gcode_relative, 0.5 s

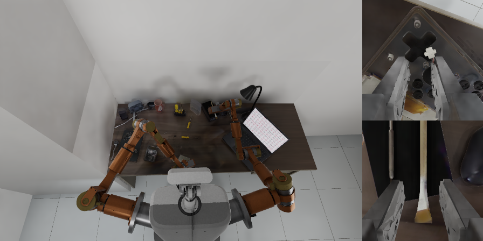R 681 -262 125, 37 6 -93, 17 -98 1, 22. L 271 17 16, 14 5 -99, -32 95 0, 13. Camera -98 27 1446, 47 -1 -88, -4 -100 -1

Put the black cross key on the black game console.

T1 G91 G1 X0.0 Y0.0 Z0.0 A0.0 B0.0 C0.0 S22.1
T2 G91 G1 X-1.1 Y-0.1 Z27.2 A0.0 B0.0 C0.0 S10.4
